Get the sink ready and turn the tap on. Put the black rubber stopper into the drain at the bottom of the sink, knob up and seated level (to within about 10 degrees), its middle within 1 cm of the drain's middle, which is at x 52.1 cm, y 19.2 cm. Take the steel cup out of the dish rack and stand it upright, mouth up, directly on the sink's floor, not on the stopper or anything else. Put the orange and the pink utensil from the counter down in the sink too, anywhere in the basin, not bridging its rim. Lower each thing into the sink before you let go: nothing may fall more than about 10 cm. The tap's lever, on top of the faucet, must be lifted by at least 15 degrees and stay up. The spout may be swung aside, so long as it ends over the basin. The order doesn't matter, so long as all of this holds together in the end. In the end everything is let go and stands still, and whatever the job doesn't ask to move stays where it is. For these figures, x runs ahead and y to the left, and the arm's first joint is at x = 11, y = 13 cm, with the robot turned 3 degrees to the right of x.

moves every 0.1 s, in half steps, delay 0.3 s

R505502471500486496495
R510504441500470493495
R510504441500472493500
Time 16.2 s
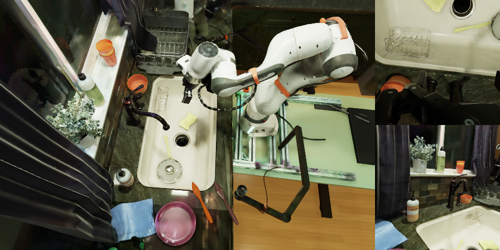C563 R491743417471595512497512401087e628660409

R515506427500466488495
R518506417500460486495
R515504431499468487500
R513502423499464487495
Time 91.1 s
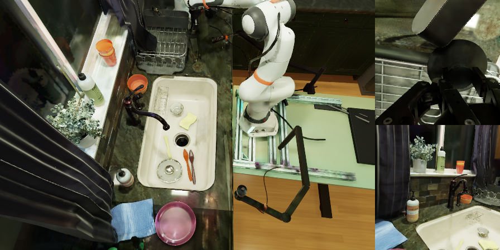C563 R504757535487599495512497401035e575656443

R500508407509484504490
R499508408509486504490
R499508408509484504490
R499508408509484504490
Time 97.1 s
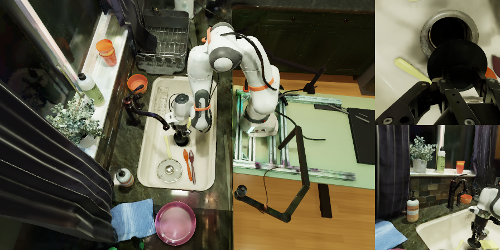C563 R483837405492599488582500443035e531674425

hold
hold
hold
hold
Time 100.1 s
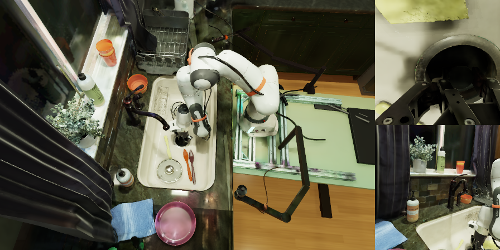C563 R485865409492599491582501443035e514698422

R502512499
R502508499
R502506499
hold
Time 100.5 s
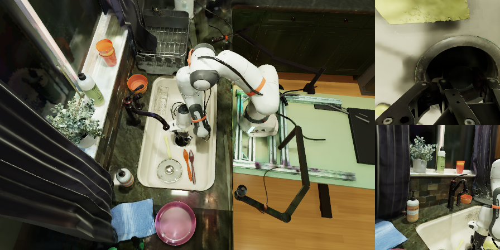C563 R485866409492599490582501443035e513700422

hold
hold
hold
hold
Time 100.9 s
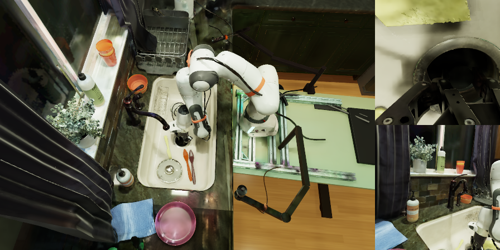C563 R485867409492599490582501443035e513701422

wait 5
R500496500500500500514
R500496500500500500514
R500496500500500500514
R500496500500500500508
R500456500
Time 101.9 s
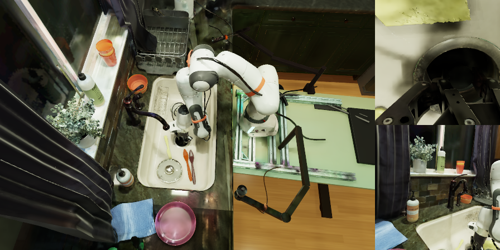C563 R485867409492599490582501443040e513701422

R500418500
R503380501502500499492
R511358502502500496492
R519388504501500494494
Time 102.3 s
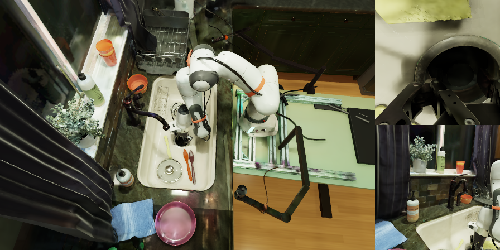C563 R484864408490599490582502443049e515697422

R524424504500500493500
R528462503498500494500
R525486503498500494500
R522498500498500494500
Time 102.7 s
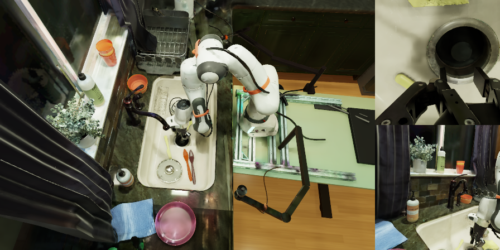C563 R482847408489599492582504443041e521685421

R517498501498500494500
R510498501
R506496501
R501496502
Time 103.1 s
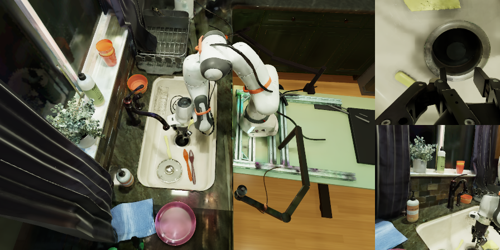C563 R485847408491599491582502443041e523682422

R501496502
hold
hold
hold
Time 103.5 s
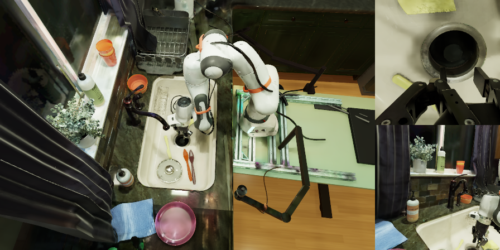C563 R485846409492599491582501442041e524681423

hold
R493494507501500502500e503496498
R475476521505504504500e515482493
R450444544509510511500e534460486
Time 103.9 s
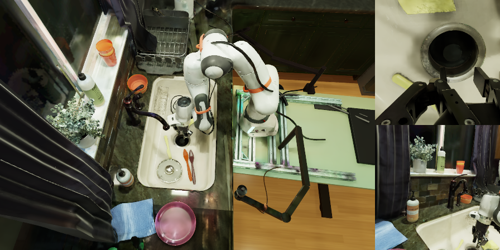C563 R485846409492599491582501443041e525680423

R423406568515516516500e556436476
R401362587517522523500e584412468
R391320593517528527500e613396461
R390282584513534532500e640388458
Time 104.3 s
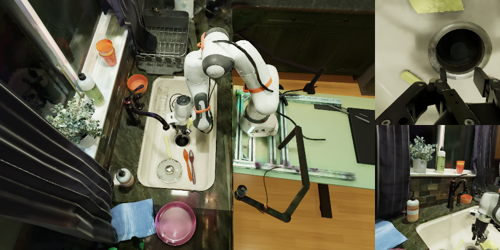C563 R480841413488599494581506441041e529676422

R400252571504536536500e666388463
R418232554494538539500e688398475
R458306527492528529500e644430484
R476304515483526530500e654442496
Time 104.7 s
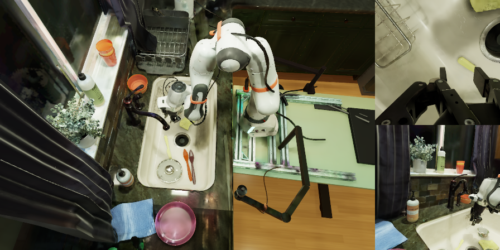C563 R459808430469595505566525429041e547662419

R488298508474528533500e666456511
R489274502463530538500e686466524
R501264487455526541500e701480540
R517274475447520539500e701498555
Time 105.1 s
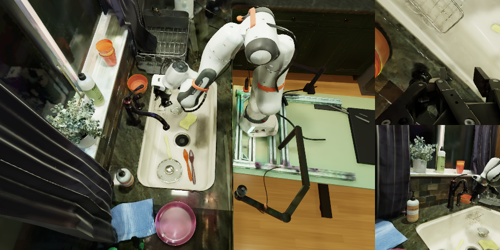C563 R452776435454589504550530418041e571652419

R530298465443514537500e687516563
R536330460443508534500e662528568
R535364461449504528500e632534565
R530400465457500522500e599534558
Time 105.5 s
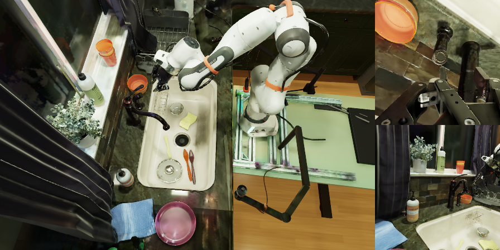C563 R452745435439579493536520409041e593651423

R519436474469500515500e561526544
R507470481480500510500e528516529
R497490488489500505500
R492502491494500502500
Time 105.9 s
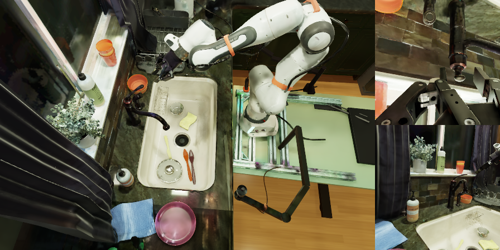C563 R458726431429567478533504406041e612654429

R488504496
R487504499
R487502499
R487502501
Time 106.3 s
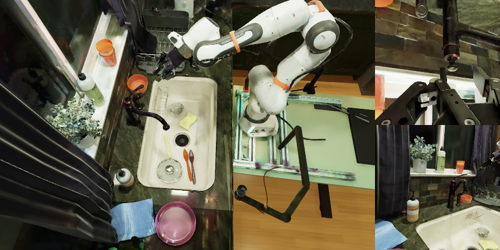C563 R459725429428565476533502406041e616656431

R488502503
R487500506
R487498506
R490498506
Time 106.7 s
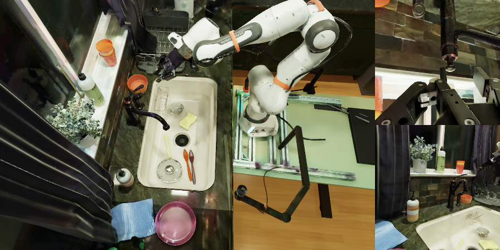C563 R459725428428565474534500406041e615656432

R492498505
R495498503
hold
hold
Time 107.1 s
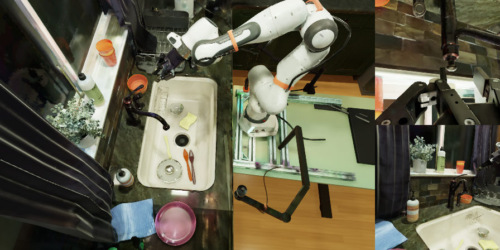C563 R458725429428565475533500406041e614656432

hold
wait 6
R488526493498500501460
R475550490498498501460
R463570486500496500462
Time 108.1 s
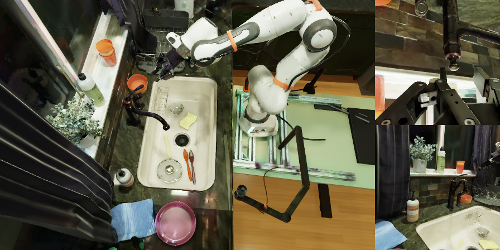C563 R457725429428564475533500406040e612655433

R456582487501496497472
R450570489502498496481
R446554489503500498490
R443526489
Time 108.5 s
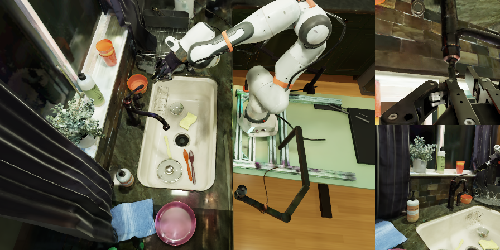C563 R453734426428564473534499406006e604654437

R446506489
R450486492
R455474493
R458470494
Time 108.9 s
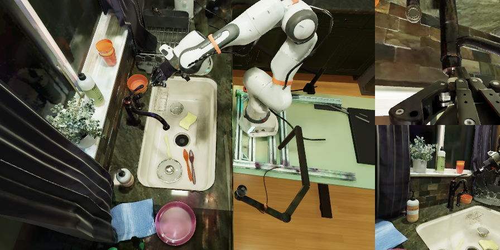C563 R446738423428564473534499406000e595653439

R459466488
R456464483
R455464481
R465474487
